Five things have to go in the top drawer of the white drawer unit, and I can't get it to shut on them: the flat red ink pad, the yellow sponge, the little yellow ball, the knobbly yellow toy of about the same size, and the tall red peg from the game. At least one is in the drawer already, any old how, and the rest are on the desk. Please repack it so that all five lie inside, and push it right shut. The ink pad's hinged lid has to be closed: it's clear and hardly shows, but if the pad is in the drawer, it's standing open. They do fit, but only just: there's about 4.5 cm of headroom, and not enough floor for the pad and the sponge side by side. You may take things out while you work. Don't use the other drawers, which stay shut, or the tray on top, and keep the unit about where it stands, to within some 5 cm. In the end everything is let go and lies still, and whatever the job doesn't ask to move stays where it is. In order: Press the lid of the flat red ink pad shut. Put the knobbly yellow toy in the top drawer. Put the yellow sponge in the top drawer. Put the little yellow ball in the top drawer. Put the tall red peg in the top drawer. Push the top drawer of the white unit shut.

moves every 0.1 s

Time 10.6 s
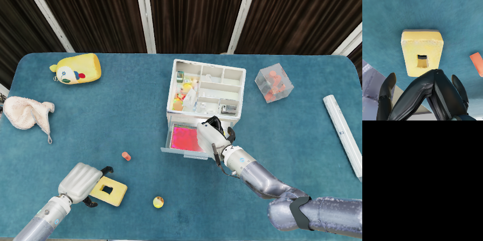C570 R530673309547580538414533538033e573579244 L438699269547586482537499593095e378605207

R502503498
R502503499
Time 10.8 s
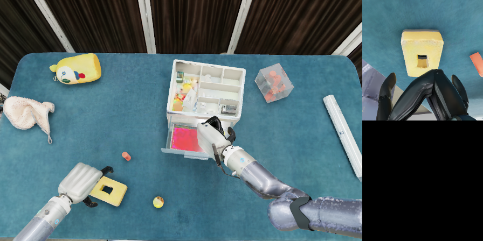C570 R531673309547579538414533538033e573579244 L438699269547586482537499593095e378605207

R502502499
R501502499
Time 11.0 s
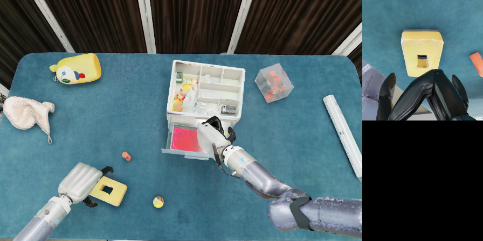C570 R531673309548579538414533539033e573579244 L438699269547586482537499593095e378605207

R501502498
R501502498
R501502499
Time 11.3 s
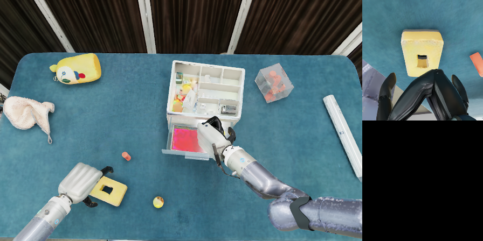C570 R531673309548579538414533539033e573579244 L438699269547586482537499593095e378605207

R501502499
hold
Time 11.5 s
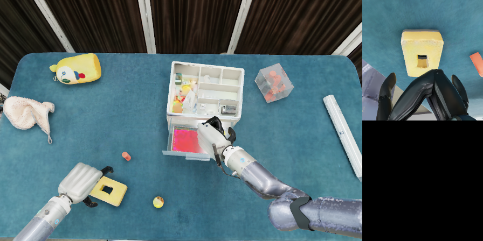C570 R531673309548579538414533539033e573579244 L438699269547586482537499593095e378605207

hold
hold
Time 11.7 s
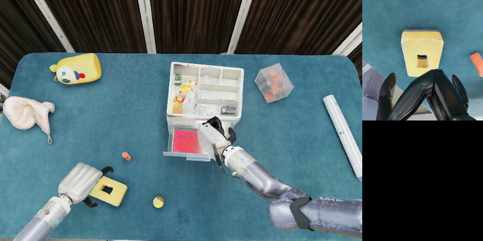C570 R531673309548580537414533539033e573579244 L438699269547586482537499593095e378605207

hold
hold
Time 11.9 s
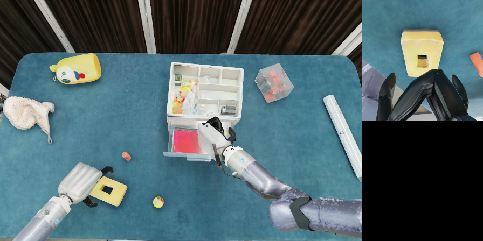C570 R531674309548580537414534539033e573579244 L438699269547586482537499593095e378605207

hold
R498490498 L500509500
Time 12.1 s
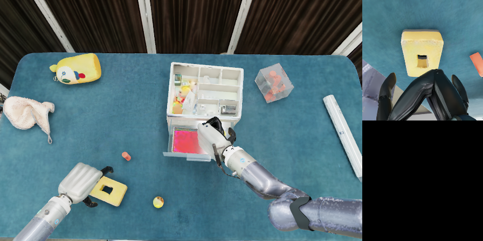C570 R531674308548580537414534538033e573579244 L438700269547587482537499593095e378605207

R497480497 L500518500
R495468495499500502500 L501522499
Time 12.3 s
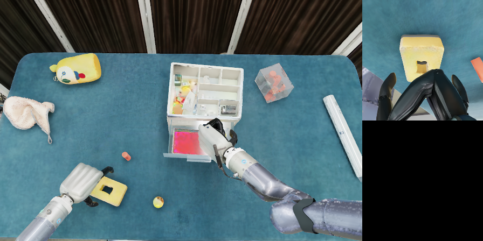C570 R532671306548581534414535538033e573574243 L438704270547587482537499593095e379608207

R492461493499501504500 L502520499
R488470485495503510506 L502518499
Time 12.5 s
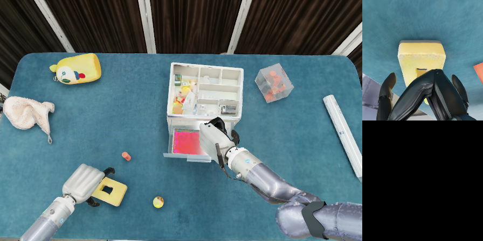C570 R531665303546584530414533539034e574568240 L438707270547587482537499593095e380611207

R485481478491506515506 L502516499
R484486470488508519507 L501509499499501500460
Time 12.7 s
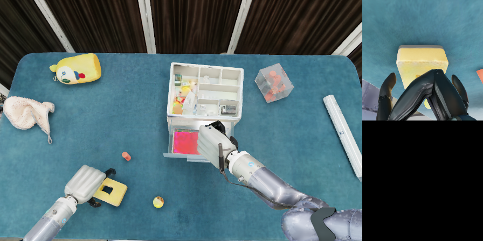C570 R528663297537591520413526541036e577565237 L438710269547587482537500593085e381613207

R482485466486510522506 L501503500500501500460
R479491462485510523508 L502500500500500500480
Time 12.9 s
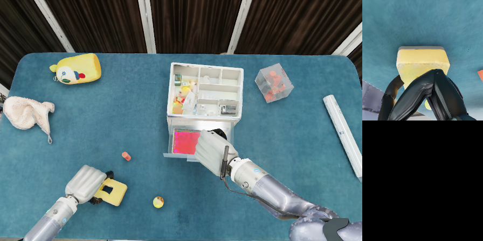C570 R526662291526596509413520544037e580564235 L438710269546587482538500593060e381613207

R476497460484510523507
R470512462487508520508 L502500499
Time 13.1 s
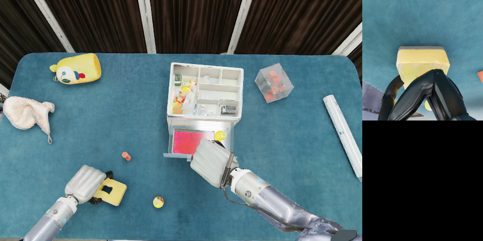C570 R521663281510599494414512549040e584565233 L438711269546587482537500593060e381613207

R466524467490507517507 L502500500
R464537471493505512508
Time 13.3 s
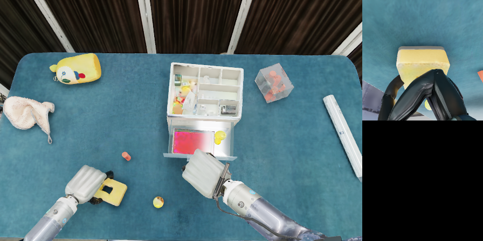C570 R515668274498599486415506553043e585573236 L438710269546587482537500593060e381613207

R467543478496503508506
R467546482498502506507
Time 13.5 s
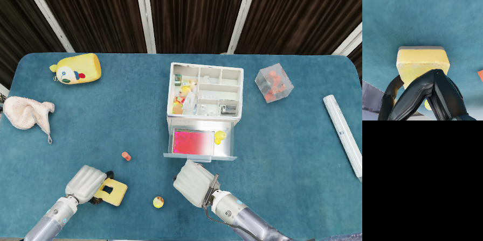C570 R507680267492598481416504555046e581589241 L438711269547587482537500593060e381614207

R468547483499502505506
R469543485499502504506
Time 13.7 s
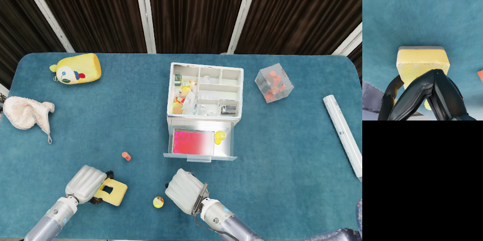C570 R501690263489597479417503556048e577602242 L438711269547587482537500593060e381614207

R471539487500502504505
R478528492501502503506
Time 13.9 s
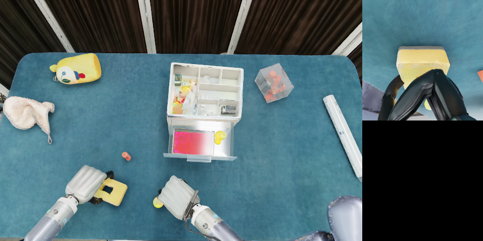C570 R496699260487597478417502556049e573612241 L438711269547587482537500593060e381614207

R484519495501501502505
R492506502
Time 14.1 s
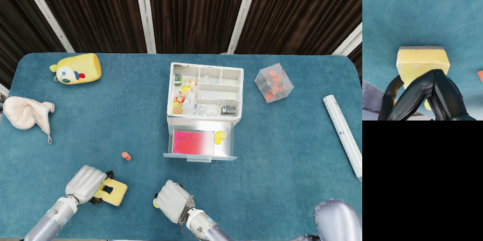C570 R494702258487596477417502556050e571616240 L438711269547587482537500593060e381614207

R496499505
R499495507
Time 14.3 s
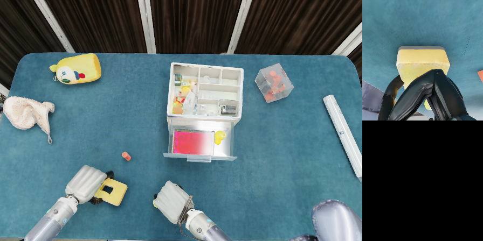C570 R493703258487596477417502556050e570617240 L438711269547587482537500593060e381614207

R499495507
R498495506
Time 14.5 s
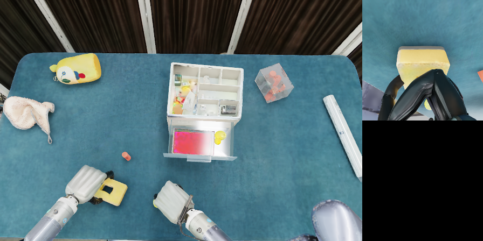C570 R493703258486596477417502556050e570617240 L438711269547587482537500593060e381614207

R498495506
R499496505
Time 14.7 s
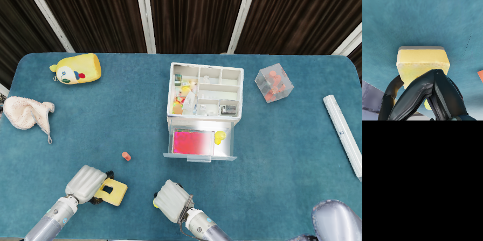C570 R493702259486597478418501557050e570617240 L438711269547587482537500593060e381614207

R499497503
R499498502
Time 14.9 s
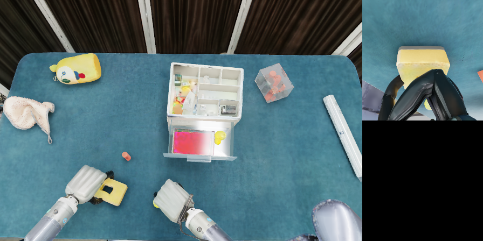C570 R493702259486597479418500557050e570617240 L438711269547587482537500593060e381614207

hold
hold
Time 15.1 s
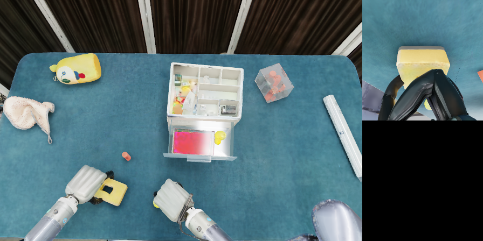C570 R493702259486597479418500557051e570617240 L438711269547587482537500593060e381613207

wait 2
L502485501
L503470502
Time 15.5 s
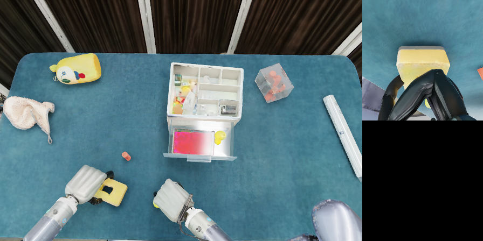C570 R493702259486597479418500557051e570617240 L439707269546587481537500593060e381611208

L513456512500498499500
L521452520500496500500
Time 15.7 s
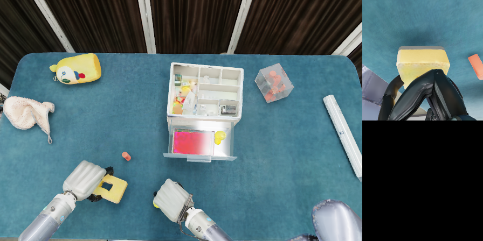C570 R493702259486597479418500557051e570617240 L440701271545587482537500593060e380606210

L532446525500494498500
L533446526499494499500
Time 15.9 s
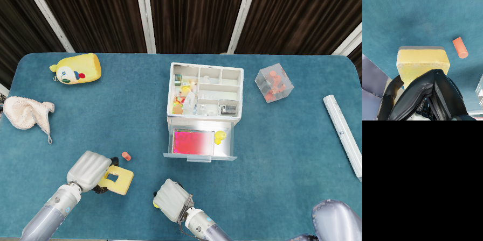C570 R493702259486597479418500557051e570617240 L448688277547587484533500594060e383598220

L533445527500494499500
L533445528500494500500
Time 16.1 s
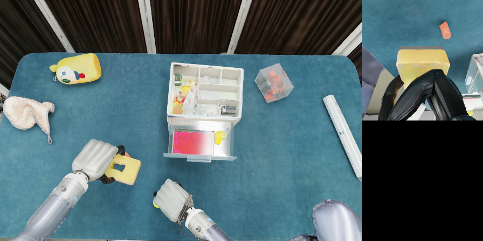C570 R493702259486597479418500557051e570617240 L454679281548587485530500595060e386592227

L537449527500494500500
L542451527500494500500
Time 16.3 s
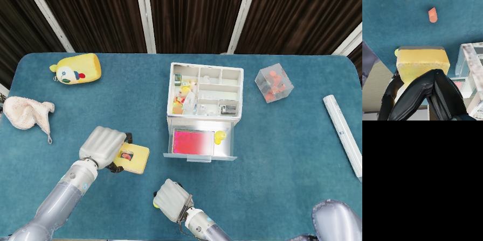C570 R493702259486597479418500557051e570617240 L463667288549586487525500597060e397582238

L551464522500493500500
L559474521501492500500
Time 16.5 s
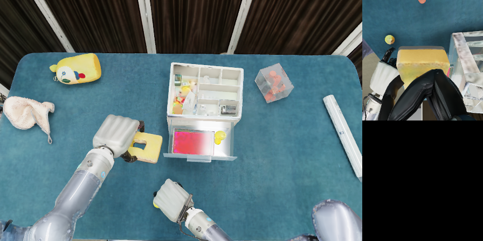C570 R493702259486597479418500557051e570617240 L474660293549587491519500598060e408577245

L566491514500493500500
L568500511500493500500
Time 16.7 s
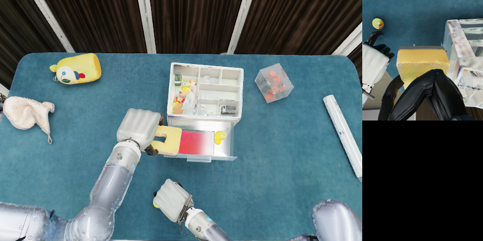C570 R493702259486597479418500557051e570617240 L488658296550586494514499599060e423579251

L559506507499493500500
L551505506500494500500
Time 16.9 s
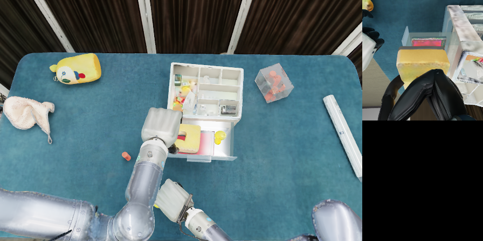C570 R493702259486597479418500557051e570617240 L499659298550586495510500600060e435582253

L533511507500496500500
L523516506
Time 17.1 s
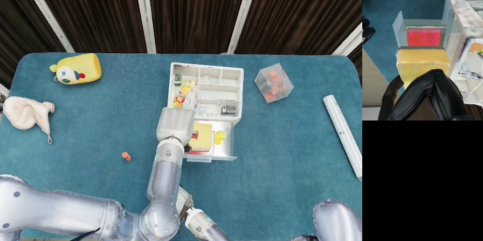C570 R493702259486597479418500557051e570617240 L505660299551586496508499600060e442584253

L509511504
L504503501
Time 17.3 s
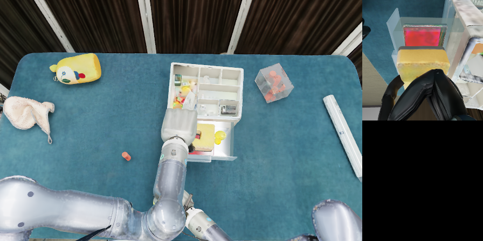C570 R493702259486597479418500557051e570617240 L507663299551586496508500600060e445586253

hold
hold
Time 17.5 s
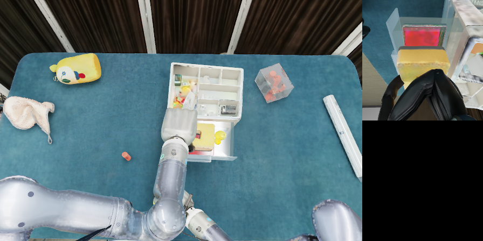C570 R493702259486597479418500557051e570617240 L507663300550586496507500600060e445586253

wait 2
L497506500
L496513499500499501500
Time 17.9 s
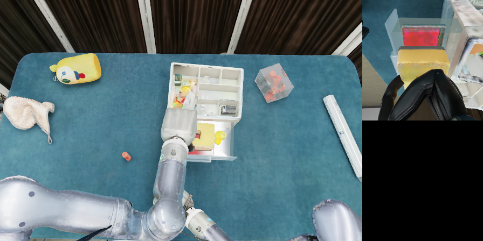C570 R493702259486597479418500557051e570617240 L507664300550586497508499600060e445587253

L496515497
L498513496
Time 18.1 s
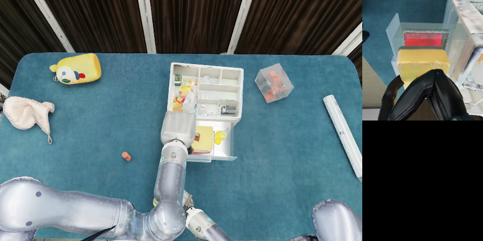C570 R493702259486597479418500557051e570617240 L507667299550587497507500600060e445589253

L498507498500500500515
L498503498500500500515
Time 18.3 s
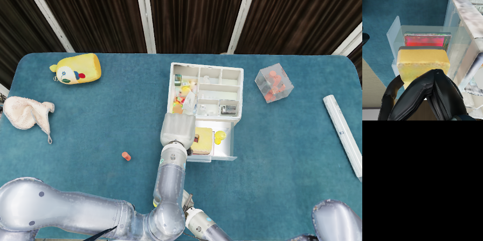C570 R493702259486597479418500557051e570617240 L506669299550587497507500600060e446590253

L499499499500500500522
L499500498500500500520
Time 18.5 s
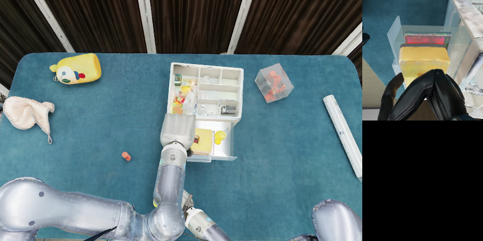C570 R493702259486597479418500557051e570617240 L506669298550587497507500600073e445590253

L499500499500500500512
hold
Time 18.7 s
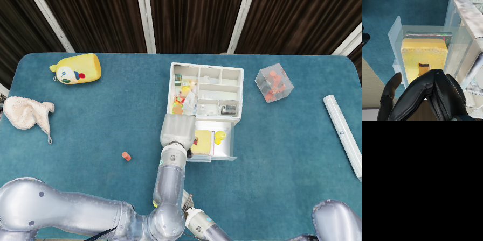C570 R493702259486597479418500557051e570617240 L506669298550587497507500600078e445590253

hold
hold
R489507500 L498486498
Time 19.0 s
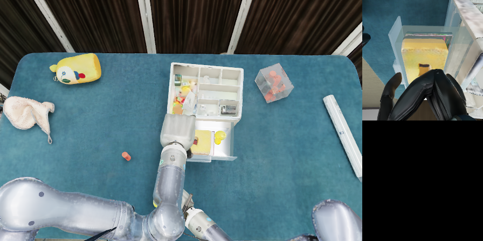C570 R492702259486597479418500557051e569617240 L506668298549587496507500600078e445589253

R478513500 L498471496
R475517499 L486473497501508501496
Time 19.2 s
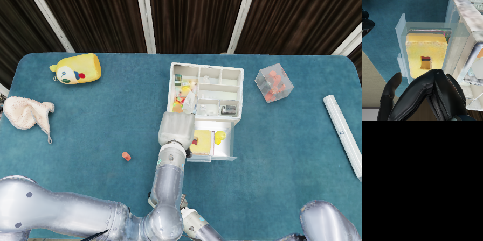C570 R487705260486597479418500557051e565621240 L505662297549587495510500600078e442585253

R477519499 L474484496502516502500
R484519499 L455503499502522503490
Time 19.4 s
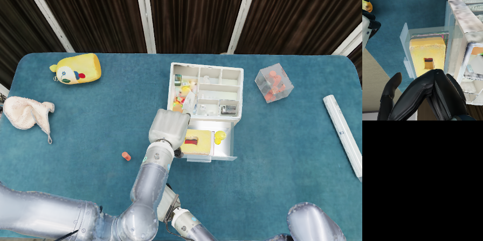C570 R483709260486597479418500557051e561624239 L499660296547588490523499597077e431582252

R489518498 L449513500503528504491
R496511500500500500460 L440527500503531505486
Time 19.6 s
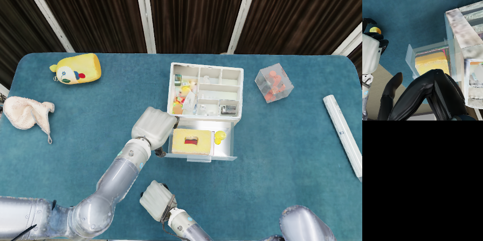C570 R482711260485597479418500557051e559626238 L491662297543589485537498593072e418580250

R499504499499499500460 L440533499503533505490
R501501500499500500468 L440543499503531506487
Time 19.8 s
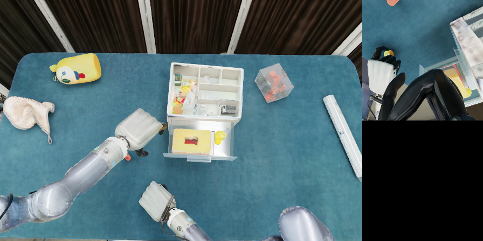C570 R481712259485597479418500557031e559626238 L477670297534591477562497579058e399586240

R502501501500500500476 L443548499503530506492
R501501500500500500476 L448553497502527505490
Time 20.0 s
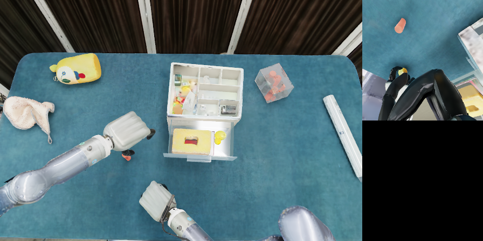C570 R481712259485597479418500557031e559626238 L468678297526593474576497565050e391599232

R501501500500500500476 L449554497501526504494e501582467
L457546495499520502494e513558485
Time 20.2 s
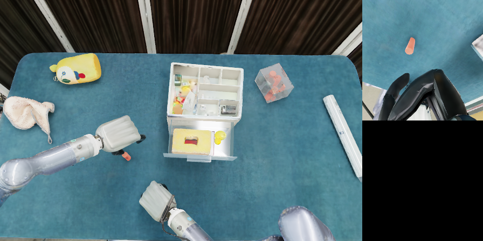C570 R481712259485597479418500557031e559626238 L461685298519595473583499555045e390610227

L470535493498516500500e519535499
L490516493497507499500
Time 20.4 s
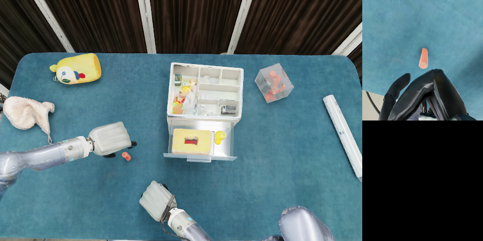C570 R481712259485597479418500557031e559626238 L453694297514594470590501544042e394618227

L503501498
L503499500
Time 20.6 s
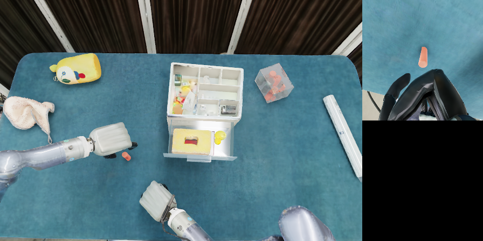C570 R481712259485597479418500557031e559626238 L453694296514594469590501543042e395618227

hold
hold
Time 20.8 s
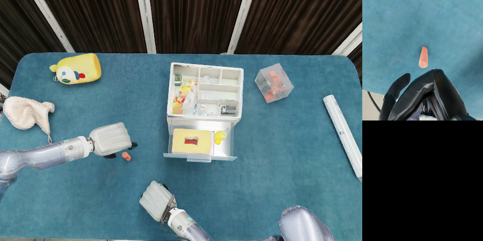C570 R481712259485597479418500557031e559626238 L453694296514594469590501543042e395618227

hold
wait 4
R502485501
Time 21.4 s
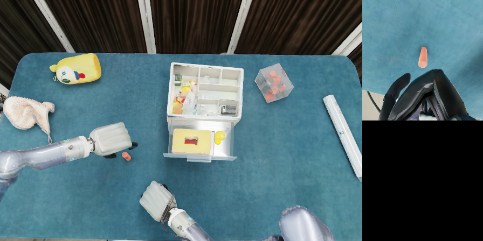C570 R482712259486597478418501557031e560625239 L453694296514594469590501543041e395618227

R503470502
R511453513500504499490
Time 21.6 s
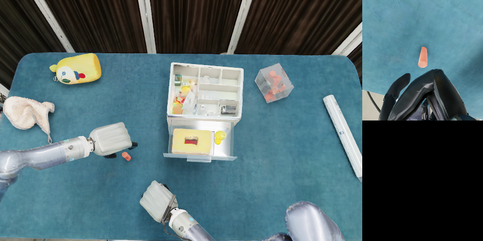C570 R482708259486596478417501556031e561623240 L453694296514594469590501543041e395618227

R520446520499507498490
R526441526498509498490
